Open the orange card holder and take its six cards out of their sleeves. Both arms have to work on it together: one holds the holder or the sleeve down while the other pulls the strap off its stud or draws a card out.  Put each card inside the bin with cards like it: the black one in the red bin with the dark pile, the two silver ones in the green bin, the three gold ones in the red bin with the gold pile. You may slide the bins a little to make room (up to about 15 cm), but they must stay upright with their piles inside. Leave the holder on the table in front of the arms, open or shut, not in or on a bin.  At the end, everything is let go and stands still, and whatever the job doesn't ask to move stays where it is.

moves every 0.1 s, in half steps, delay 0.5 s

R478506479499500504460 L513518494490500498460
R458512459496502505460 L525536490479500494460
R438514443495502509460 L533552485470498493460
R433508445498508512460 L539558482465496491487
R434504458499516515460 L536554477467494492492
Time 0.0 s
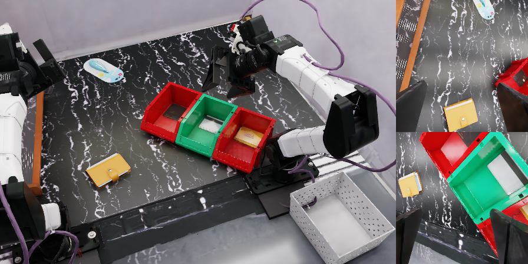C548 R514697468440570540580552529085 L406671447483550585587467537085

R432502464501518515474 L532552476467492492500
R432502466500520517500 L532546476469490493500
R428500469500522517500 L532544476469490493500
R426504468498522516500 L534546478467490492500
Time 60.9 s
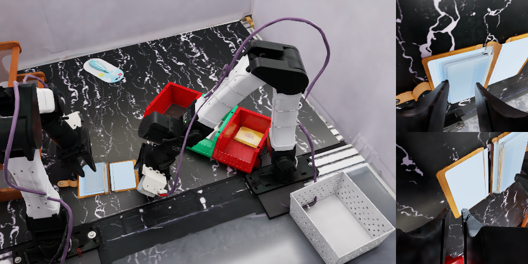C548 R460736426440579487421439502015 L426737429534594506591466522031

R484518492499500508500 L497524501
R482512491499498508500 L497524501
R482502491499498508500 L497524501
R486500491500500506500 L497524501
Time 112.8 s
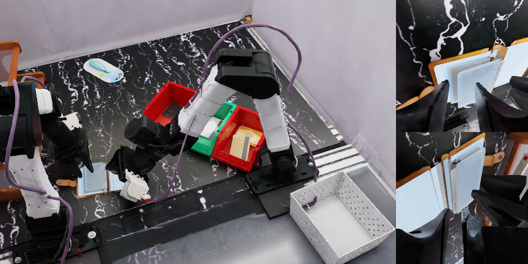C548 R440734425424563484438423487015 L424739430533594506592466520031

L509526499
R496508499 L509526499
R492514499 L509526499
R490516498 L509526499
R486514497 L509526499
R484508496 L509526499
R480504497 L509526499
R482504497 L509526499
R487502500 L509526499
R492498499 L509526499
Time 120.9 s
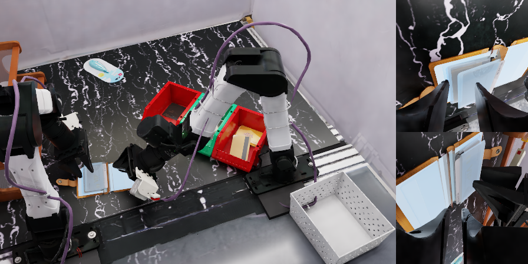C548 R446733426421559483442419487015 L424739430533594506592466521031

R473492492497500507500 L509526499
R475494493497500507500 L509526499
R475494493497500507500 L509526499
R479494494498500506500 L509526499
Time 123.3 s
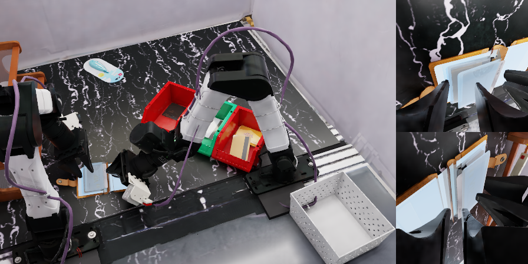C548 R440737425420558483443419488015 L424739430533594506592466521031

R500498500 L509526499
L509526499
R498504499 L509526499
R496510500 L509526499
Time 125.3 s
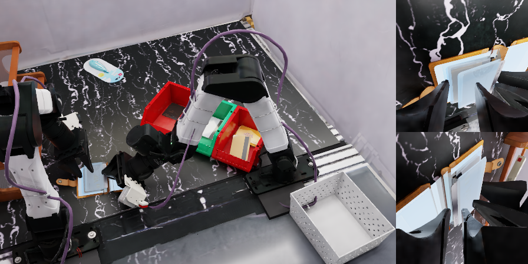C548 R437738424419556482445417488015 L424739430533594506592466521031

L509526499
R499500502500500500495 L509526499
R499500502500500500495 L509526499
R500502500500500500494 L509526499
R500500500500500500495 L509526499
R500500500500500500495 L509526499
L509526499
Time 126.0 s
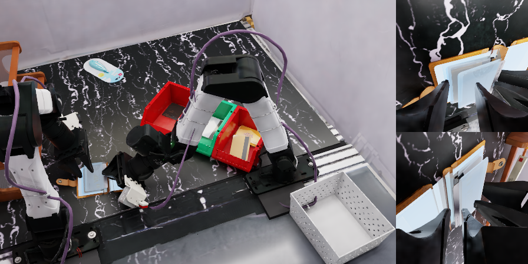C548 R437738424419557482445418488014 L424739430533594506592466521031

R506496502 L509526499
R512496502 L509526499
R518496504 L509526499
R522496504 L509526499
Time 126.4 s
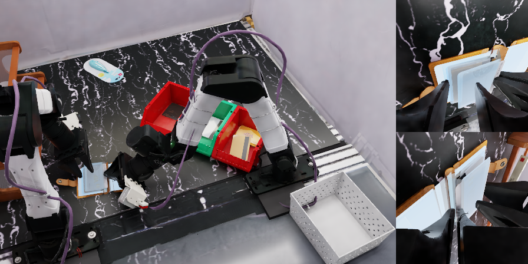C548 R438739424420557483444418488003 L424739430533594506592466521031

R528496504 L509526499
R526496503 L509526499
R525496503 L509526499
R520496503 L509526499
R520496503 L509526499
R516496502 L509526499
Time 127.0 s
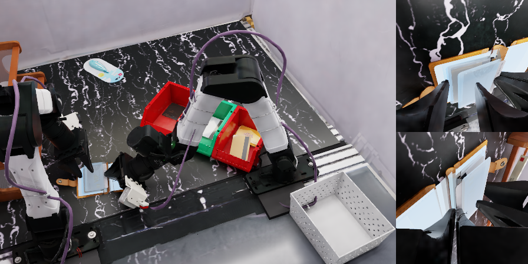C548 R438739424419556483445417488003 L424739430533594506592466521031

R510496502 L509526499
R504498500 L509526499
L509526499
L509526499
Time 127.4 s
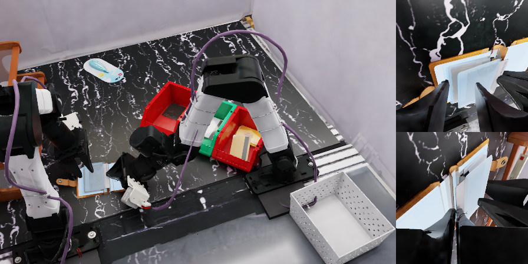C548 R440739425419556483445417488003 L424739430533594506592466521031

L509526499
R498498499500500500511 L509526499
R498498499500500500511 L509526499
R498498499499500502510 L509526499
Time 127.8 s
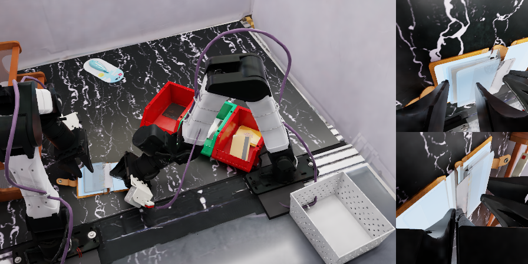C548 R441739425420557483444418488002 L424739430533594506592466521031

L509526499
L509526499
L509526499
L509526499
R494502498 L509526499
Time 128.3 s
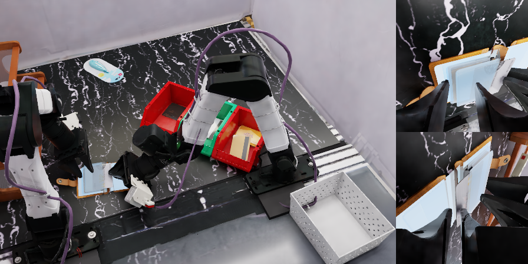C548 R441739425420557483444418488012 L424739430533594506592466521031

R490502498 L509526499
R486504497 L509526499
R482506496 L509526499
R482506496 L509526499
R482506496 L509526499
R484508496 L509526499
R486510497 L509526499
R488508498 L509526499
R493506497 L509526499
L509526499
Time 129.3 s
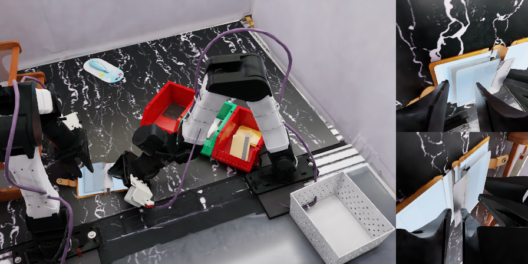C548 R441738425419556483445417488013 L424739430533594506592466521031

L509526499
L509526499
L509526499
R501500503501500498487 L509526499
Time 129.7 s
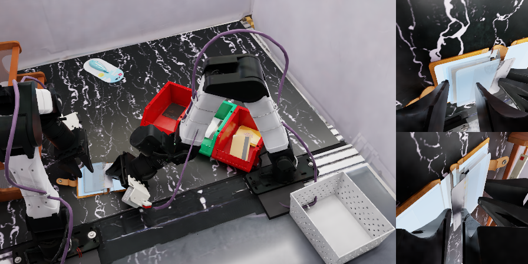C548 R439739425419556483445417488013 L424739430533594506592466521031

R502500501501500498488 L509526499
R500498500500500500493 L509526499
R501500498500500500495 L509526499
R500500500500500500495 L509526499
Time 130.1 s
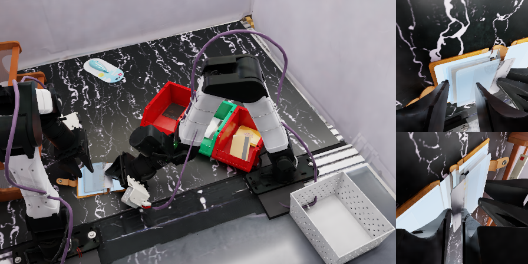C548 R439739425419556483445417488013 L424739430533594506592466521031

R502500501501500498495 L509526499
L509526499
L509526499
R518498504 L509526499
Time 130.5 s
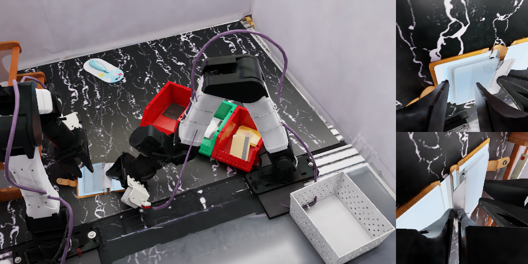C548 R439739425419556483445417488006 L424739430533594506592466521031

R535496509 L509526499
R562486512 L509526499
R588478516 L509526499
R595450520 L509528499
R586428521500500494500 L509524499
R583418535499510485500 L506518500
R594426546497518473500 L504518500
R603454551496524464500 L503518499
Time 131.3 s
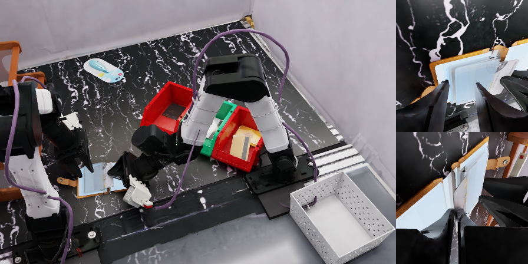C548 R443737425418555483446417489004 L424739430533594507592466521031

R605480556495530456500 L503518499
R594498552495530456500 L503518499
R593498554493532455500 L503518499
R594490556495532457500 L503518499
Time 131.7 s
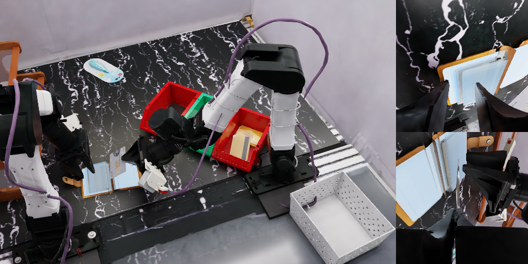C548 R453721429417554485447416490000 L424740430535593507591464521031

R589484552495530462500 L503518499
R591480553494530464500 L503518499
R596484553494530464500 L503518499
R598488552494530464500 L503518499
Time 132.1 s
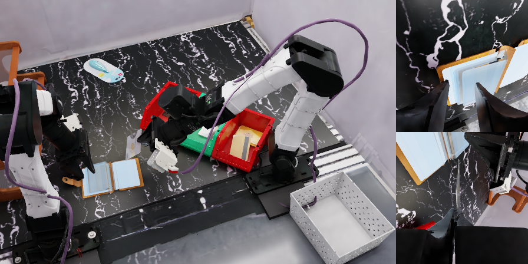C548 R464714436425565493434424499000 L425740430535593506591464521031

R602492553496528464500 L503518499
R605496552495528466500 L503516499
R606500552495528466500 L503516499
R606502552495526468500 L503516499
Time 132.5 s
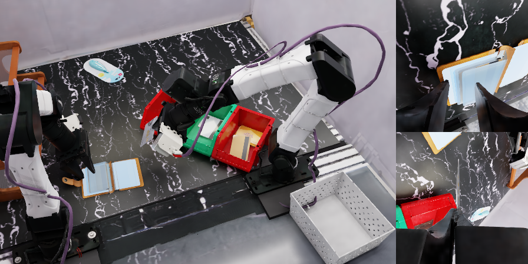C548 R474709444434575502425434510000 L425740430535593507591464521031

R605504552495524468500 L503516499
R605506550496522471500 L503516499
R581508530496512475500 L503516499
R578512527496510477500 L503516499
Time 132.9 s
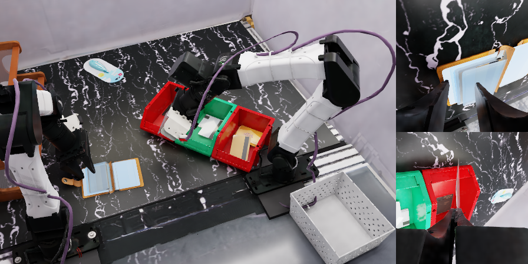C548 R486706453445583509420445523000 L425740430536593507591464521031

R579514529496510477500 L503516499
R587516541496514477500 L503516499
R575540532497510480500 L503516499
R558558517496504483500 L503516499
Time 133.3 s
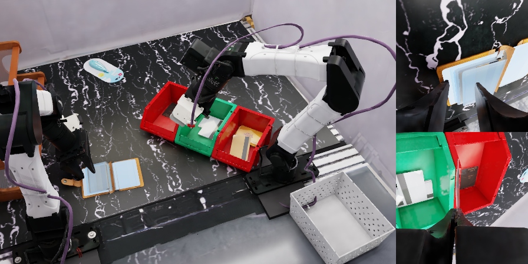C548 R498706462457589514418455536000 L425740430536593507591464521031

R543572505495500485500 L503516499
R535564498496498488500 L503516499
R520556497496498492500 L503516499
R512552496498496495500 L503516499
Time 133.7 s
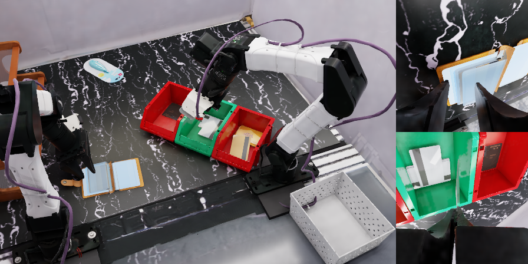C548 R509707469466593517419462544000 L425740430536593507591464521031

R512556496498498495500 L503516499
R515554495498498495500 L503516499
R513548494498498495500 L503516499
R513544494496498494500 L503516499
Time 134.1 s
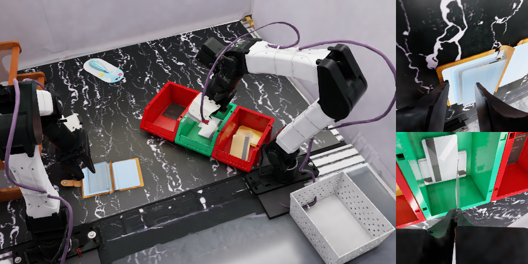C548 R512714470470594516418466545000 L425740430536593507591464521031

R515544495496498492500 L503516499
R515544493496498492500 L503516499
R518546492495498492500 L503516499
R518540492495500492500 L503516499
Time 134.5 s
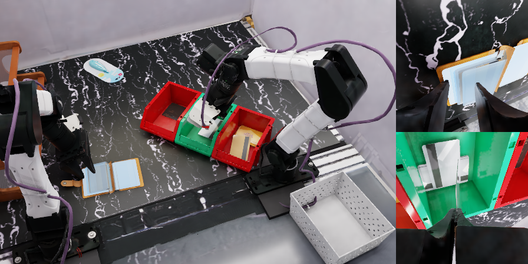C548 R512719470469594517418465545000 L425740430536593507591464521031

R518534492495500492500 L503516499
R519530490495500492500 L503516499
R521530489495500492500 L503516499
R521530489495498492500 L503516499
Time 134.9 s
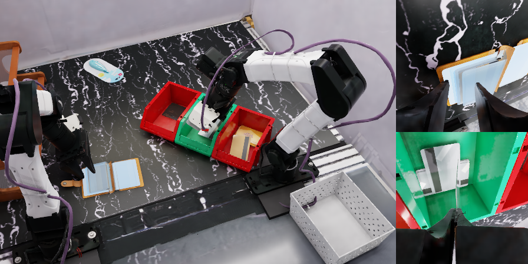C548 R512722471469593517418464544000 L425740430536593507591464521031

R521530489495498492500 L503516499
R519524490495500492500 L503516499
R511512493498500495500 L503516499
R506506496 L503516499
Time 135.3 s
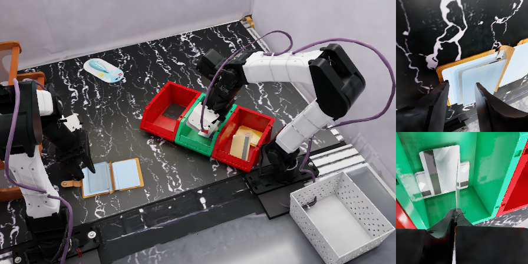C548 R511722471468593518418464544000 L425740430536593507591464521031

R505504498 L503516499
R503502497 L503516499
L503516499
L503516499
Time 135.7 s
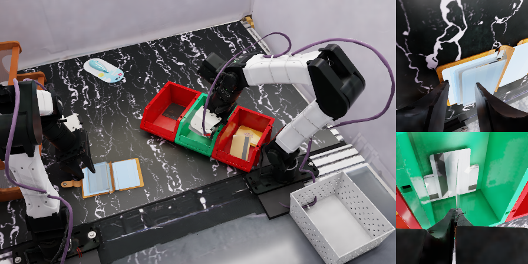C548 R514725470471594516417467545000 L425740430536593507591464521031

R503500499500500500515 L503516499
R501500498500500500515 L503516499
R501500498498500499513 L503516499
L503516499
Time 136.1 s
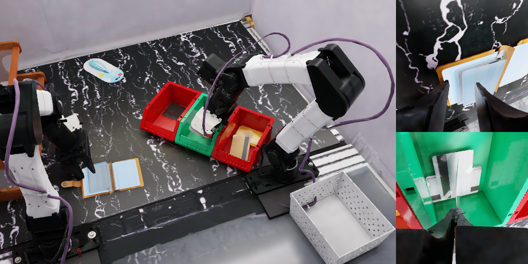C548 R514726470472595516417468545000 L425740430536593507591464521031

L503516499
L503516499
L503516499
L503516499
R497498501 L503516499
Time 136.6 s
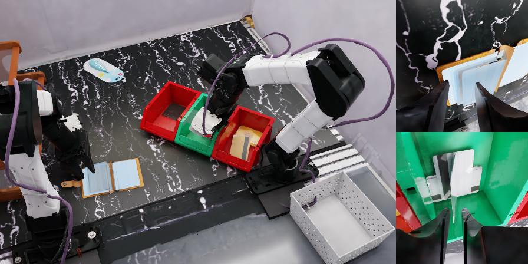C548 R514726470472595515416468545015 L425740430536593507591464521031

R496468500 L503516499
R494438500 L503516499
R491408501501498503500 L503516499
R489422500 L503516499
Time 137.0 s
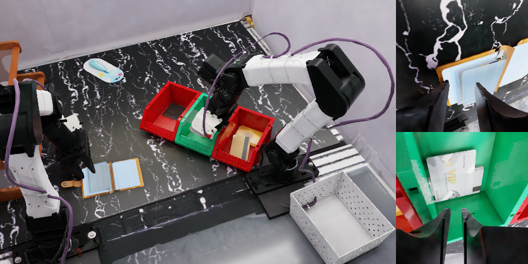C548 R515726469473595515416469545015 L425740430536593507591464521031

R476442478500490506500 L503516499
R462460454497484509500 L503516499
R444460445497480514500 L503516499
R427460443499480521500 L501506498499498504500
R423468444497482525500 L501494496499496504500
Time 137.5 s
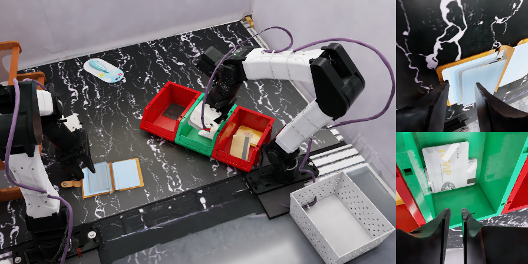C548 R513719470472595515416469545015 L425740430536593507591464521031

R418474440497482526500 L501484496499494504500
R432476460497490525500 L501484496499494504500
R427478460497490525500 L503474499499492504500
R422480458497488525500 L507466498499492504500
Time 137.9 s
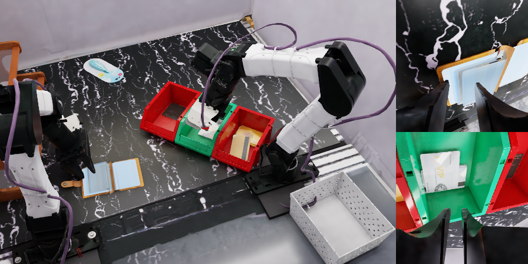C548 R507714464470595511412468536015 L425740430536593507591464521031

R409482447497482526500 L511456500499492502500
R425484459496486522500 L510460502502494501500
R423484461495488524500 L514468507
R418484457495486526500 L515476510
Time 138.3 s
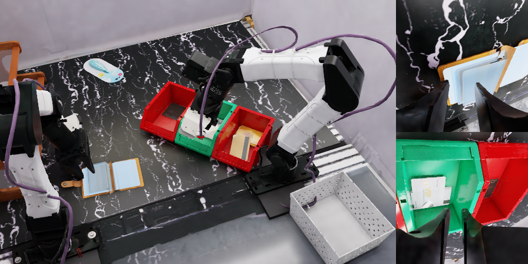C548 R499713456463593507411463528015 L424740430534594506591465522031

R404486443495482530500 L519482511
R421484455495486526500 L517482511
R422494458495486526500 L513482511
R422504456495486526500 L508482512504496501500
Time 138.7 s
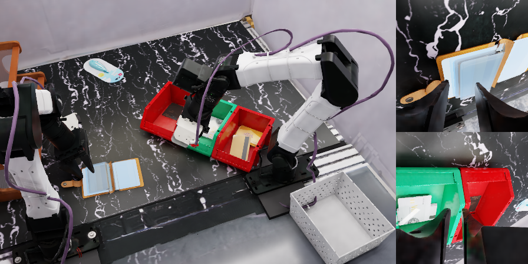C548 R491714449458591503411458520015 L425737428534594506591466524031

R412516444495482526500 L506482513504496501500
R430516453494486521500 L506482513504496501500
R436524455492486521500 L506482513506498500500
R435530457492486522500 L503484510
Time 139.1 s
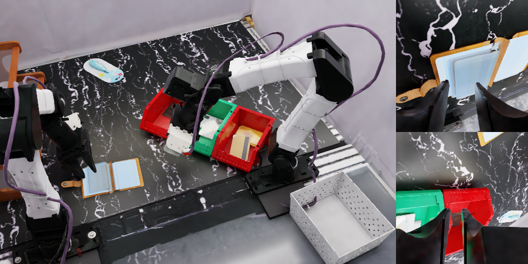C548 R483714442452588498413453512015 L426737428534594505591466524031

R427542449493484525500 L500490504
R441532457492486521500
R441532459494486521500
R439526462493488523500
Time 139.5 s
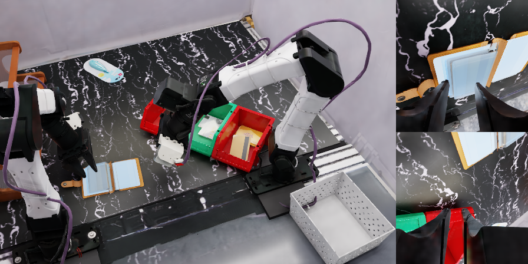C548 R474718436447585494415448505015 L427737429533594506591466525031

R440534461493486523500
R454544468496488518500
R466532477496492516500
R470520484496494518500
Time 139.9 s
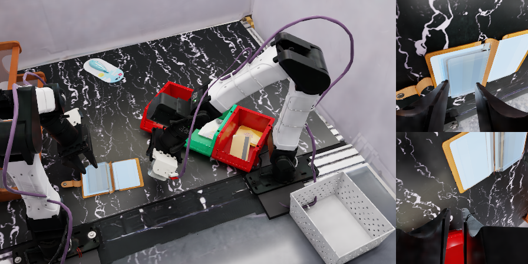C548 R467727431444582488417444501015 L427735430533594509591466525031

R473512486496496516500
R477506487497496514500
R481506487498496512500
R483506487496496511500
